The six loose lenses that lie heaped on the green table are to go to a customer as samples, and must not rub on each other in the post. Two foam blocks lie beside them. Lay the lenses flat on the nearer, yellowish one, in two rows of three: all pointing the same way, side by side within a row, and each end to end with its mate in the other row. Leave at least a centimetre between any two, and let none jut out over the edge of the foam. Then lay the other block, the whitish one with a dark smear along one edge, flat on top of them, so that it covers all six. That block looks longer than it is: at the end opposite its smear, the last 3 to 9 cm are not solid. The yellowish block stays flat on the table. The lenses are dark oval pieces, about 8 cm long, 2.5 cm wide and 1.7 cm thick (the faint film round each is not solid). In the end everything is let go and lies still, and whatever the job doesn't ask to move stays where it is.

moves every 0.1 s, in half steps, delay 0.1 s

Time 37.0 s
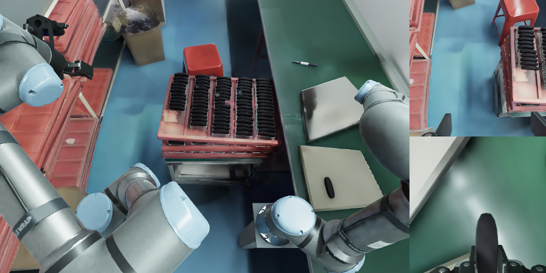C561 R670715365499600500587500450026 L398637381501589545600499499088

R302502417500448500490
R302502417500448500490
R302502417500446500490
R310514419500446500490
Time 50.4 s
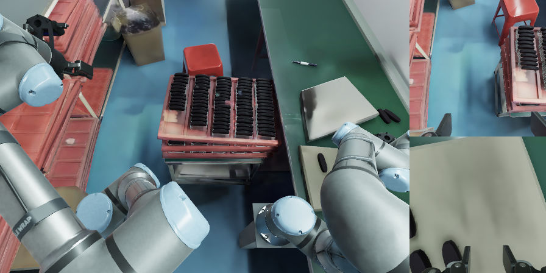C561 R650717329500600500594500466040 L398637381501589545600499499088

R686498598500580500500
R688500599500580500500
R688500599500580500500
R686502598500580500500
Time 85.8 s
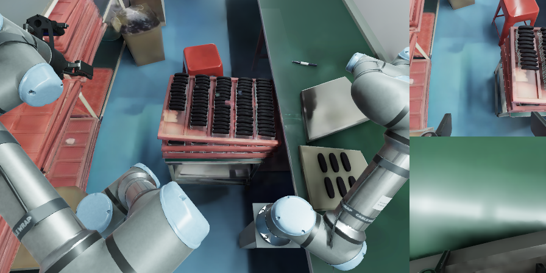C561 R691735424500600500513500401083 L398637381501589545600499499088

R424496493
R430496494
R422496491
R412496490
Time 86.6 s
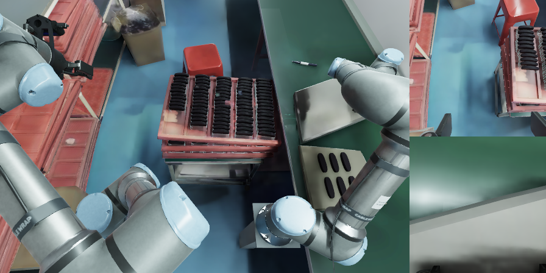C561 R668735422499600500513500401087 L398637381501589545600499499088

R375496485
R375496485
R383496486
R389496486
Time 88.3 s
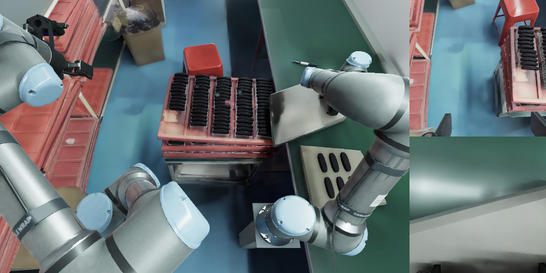C561 R640734418500600500513500401087 L398637381501589545600499499088

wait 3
R504488498500500500487
R506476499500500500487
R506440499495492494487
R508406501489486487490
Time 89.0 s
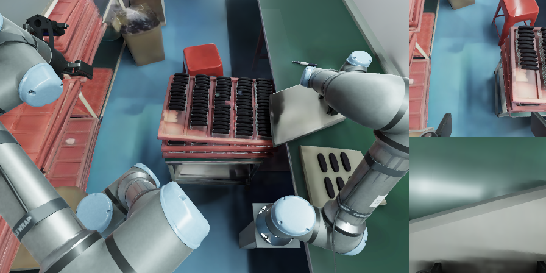C561 R640732418500600500514500401076 L398637381501589545600499499088

R482380494475468470500
R455366490462454457500
R405390480454444448500
R366416474450440446500
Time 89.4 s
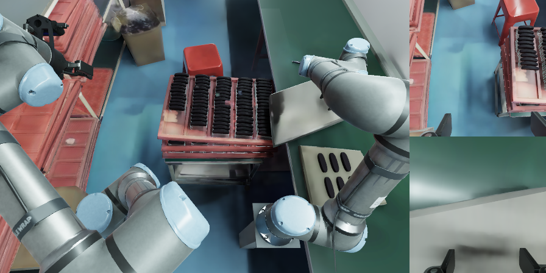C561 R637719417514598489526486405073 L398637381501589545600499499088

R336444468449438443500
R318464464449438443500
R309476461449436443500
R305482461449436443500
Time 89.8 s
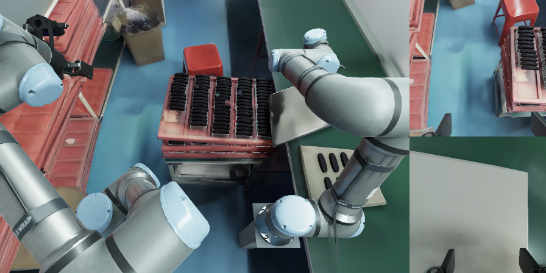C561 R620713414537590477541462417073 L398637381501589545600499499088

R303484461449436443500
R300486463449436441500
R300490463447438441500
R300492463447438441500
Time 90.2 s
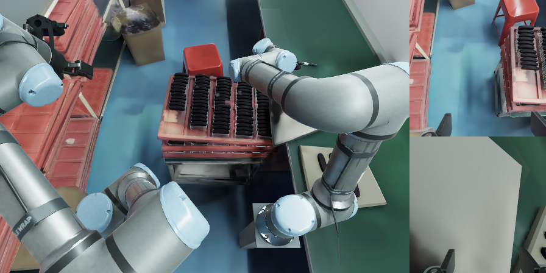C561 R593711408566570472548432444073 L398637381501589545600499499088

R324522469445434439500
R346550473443430435500
R403588482445432439500
R453616490447434441500
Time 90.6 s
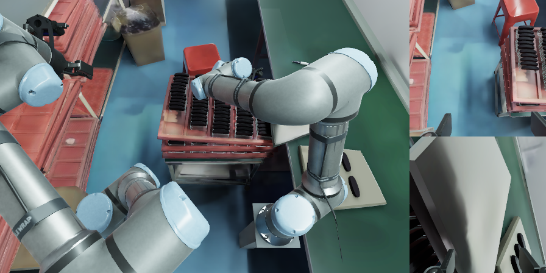C561 R572714405588544480539411475073 L398637381501589545600499499088

R507610493460450454500
R545592494471466469500
R569564494482480480500
R583542495491490489500
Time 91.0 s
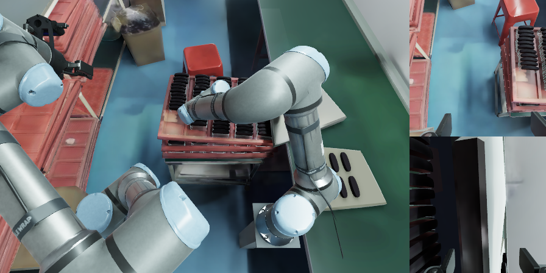C561 R573726404597525493525403496073 L398637381501589545600499499088

R579526495494496495500
R569516496
R552510496
R538506497
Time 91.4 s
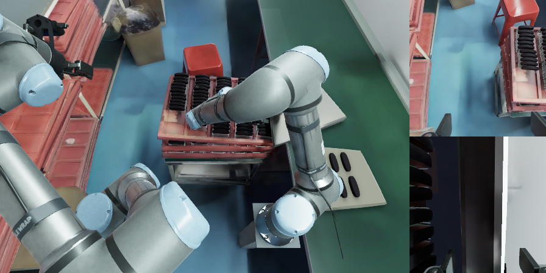C561 R581729403597523495523403499073 L398637381501589545600499499088

R524502498
R514502499
R508500499
R504500500
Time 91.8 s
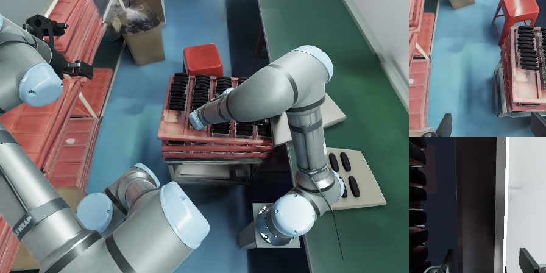C561 R585730403597523495523403499073 L398637381501589545600499499088

hold
hold
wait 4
R500500500500500500460
R500500500500500500460
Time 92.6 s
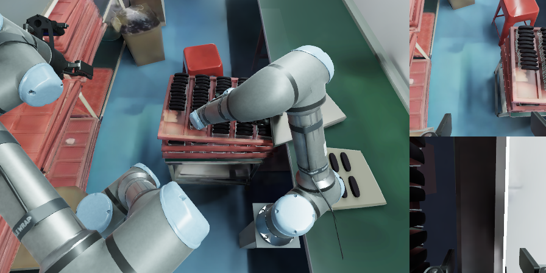C561 R585730403597523494523403499073 L398637381501589545600499499088

R500500500500500500460
hold
R500500500500500500460
R500500500500500500460
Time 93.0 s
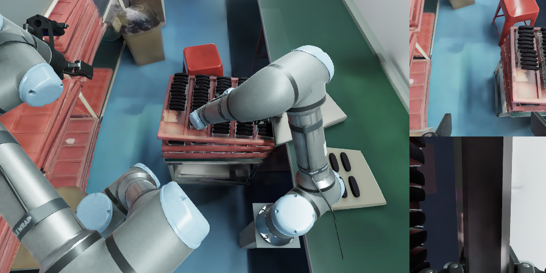C561 R585730403597523494523403499043 L398637381501589545600499499088

R500500500500500500460
R500500500500500500460
R500500500500500500460
hold
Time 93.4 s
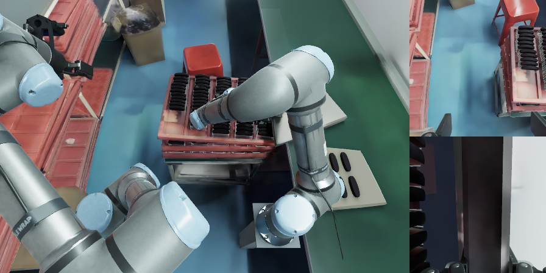C561 R585730403597523494523403499042 L398637381501589545600499499088

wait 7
R500494500501500494490
R500490500499500488490
R500472500498500472490
R500456500498498456490
R501430494497500460490
R501410490499500470461
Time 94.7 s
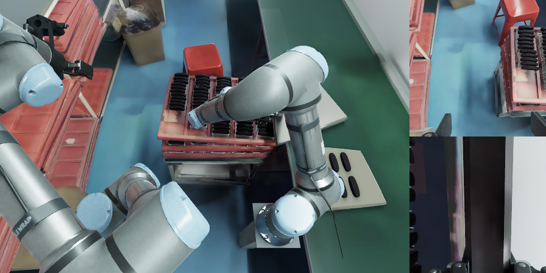C561 R586726403599511494511401500037 L398637381501589545600499499088

R512416453500508482463
R523430416499516492463
R535452379500524496463
R543474351500530498490
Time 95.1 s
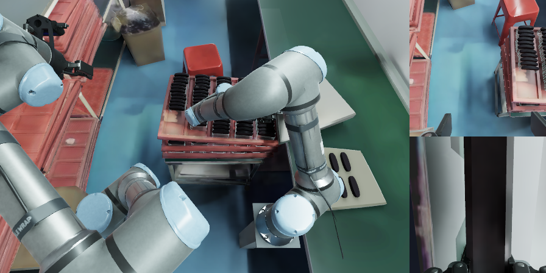C561 R587716397599504490504400500037 L398637381501589545600499499088

R546488337500534498490
R547496329500536500490
R549500326500536500490
R549500326500536500490
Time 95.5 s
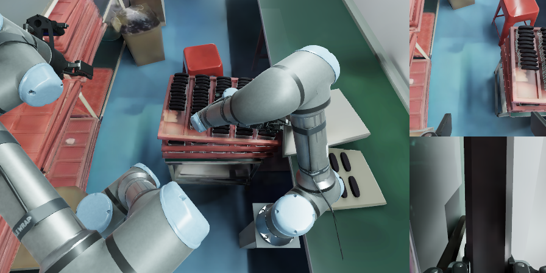C561 R593715377597503476503400499037 L398637381501589545600499499088

R549502324500536500490
R549502324500536500490
R549502326500536500490
R549502328500536500490
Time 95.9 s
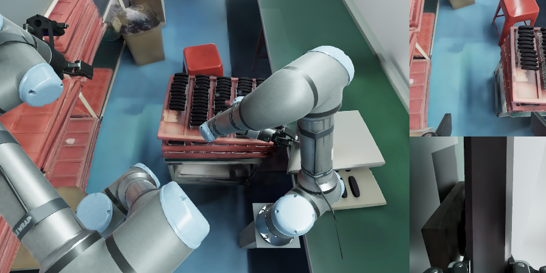C561 R599715356592503462503400499037 L398637381501589545600499499088

R543504347500532500490
R538508367500528500490
R529514402500520500490
R520520431500514500490
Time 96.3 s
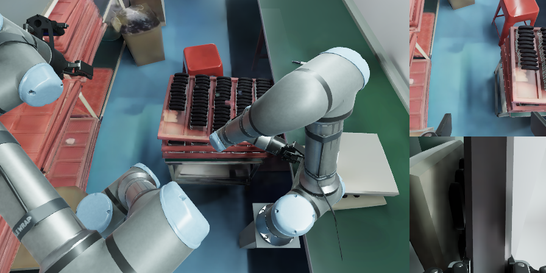C561 R604716338587503450503400498037 L398637381501589545600499499088

R512520459500508500490
R506518476
R503512488
R503508492
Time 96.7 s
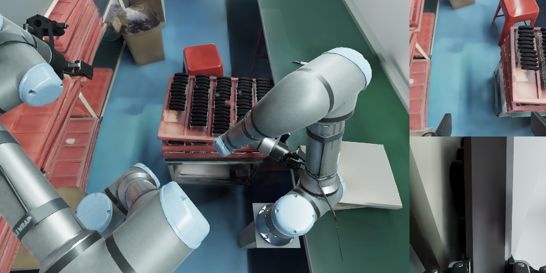C561 R605718334585504448503400498037 L398637381501589545600499499088

R502504496
R502502496
hold
hold
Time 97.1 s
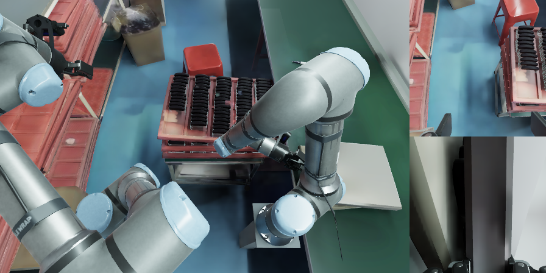C561 R605719333585503447503400498037 L398637381501589545600499499088

hold
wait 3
R500500502500500500514
R500500502500500500513
R500500502500500500513
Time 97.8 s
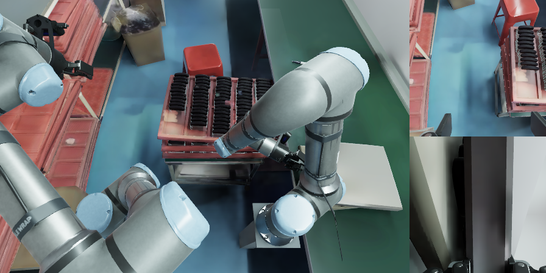C561 R605719333585503447503400498037 L398637381501589545600499499088

R500500502500500500513
R487500509500500500511
R475500516
R456500526
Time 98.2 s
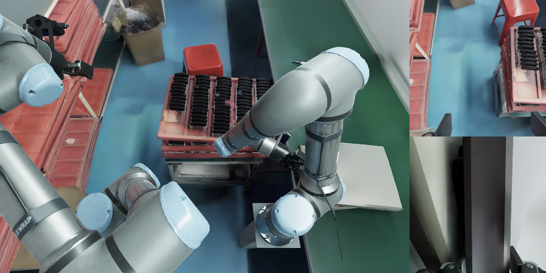C561 R605719334585503447503400498050 L398637381501589545600499499088

R441500535
R428494542
R422486547
R426474546
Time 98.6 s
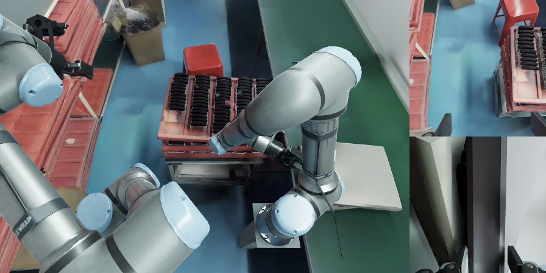C561 R598718338585503447503400498050 L398637381501589545600499499088

R430466542
R445466533
R456470526
R468476517
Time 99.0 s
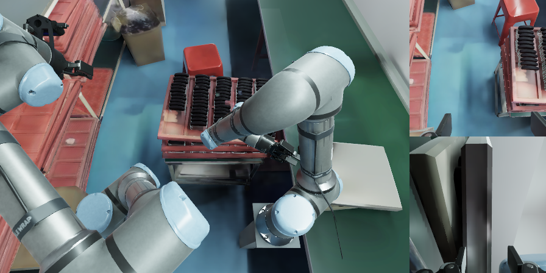C561 R590715343585503447503400498050 L398637381501589545600499499088

R477484512
R485490507
R492494503
R496496502
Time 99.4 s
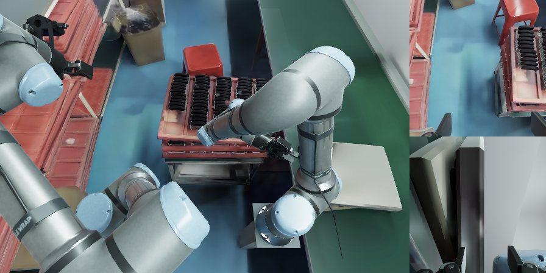C561 R588713344585503447503400498050 L398637381501589545600499499088

hold
hold
hold
hold
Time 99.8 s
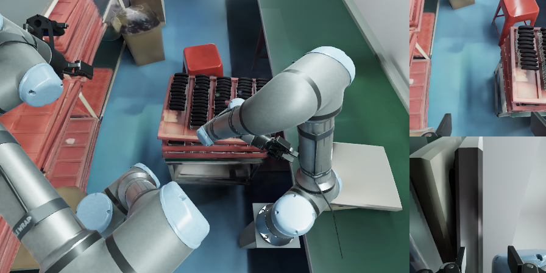C561 R587712344585503447503400498050 L398637381501589545600499499088

hold
hold
hold
hold
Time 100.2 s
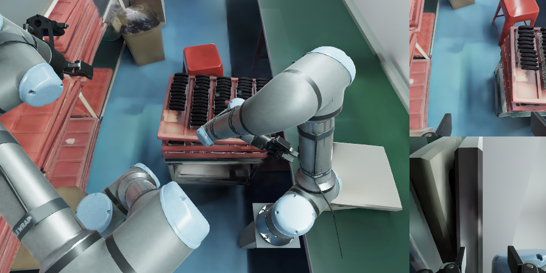C561 R587712344585503447503400498050 L398637381501589545600499499088

hold
hold
hold
hold
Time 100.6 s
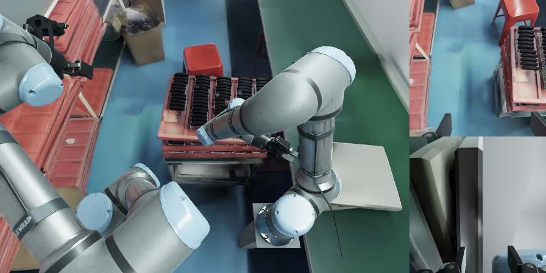C561 R587712344585503447503400498050 L398637381501589545600499499088

hold
hold
hold
hold
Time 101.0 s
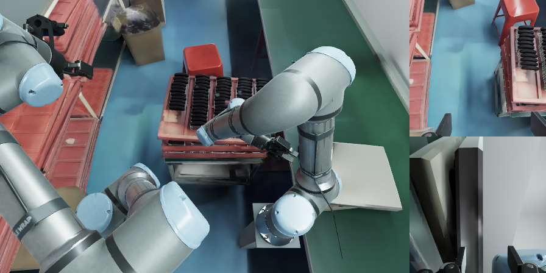C561 R587712344585503447503400498050 L398637381501589545600499499088

done
